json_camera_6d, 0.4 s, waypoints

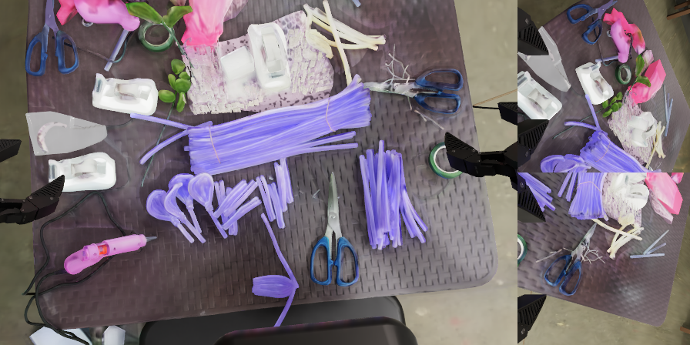R 313 -70 960, -31 -38 87, 87 -48 10, 86. L -315 -12 948, 43 -40 81, 79 60 -12, 79. Camera 1055, 0 -18 -98
{"right": {"position": [0.313, -0.070, 0.960], "rotation": [-0.384, -0.788, -0.481, 0.870, -0.483, 0.098], "gripper": 0.086}, "left": {"position": [-0.315, -0.012, 0.948], "rotation": [0.440, -0.691, -0.574, 0.788, 0.604, -0.123], "gripper": 0.079}}

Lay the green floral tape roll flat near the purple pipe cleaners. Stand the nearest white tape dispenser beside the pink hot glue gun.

{"right": {"position": [0.313, -0.048, 0.996], "rotation": [-0.504, -0.849, -0.158, 0.847, -0.522, 0.102], "gripper": 0.086}, "left": {"position": [-0.296, -0.010, 0.970], "rotation": [0.735, -0.475, -0.485, 0.451, 0.875, -0.173], "gripper": 0.078}}
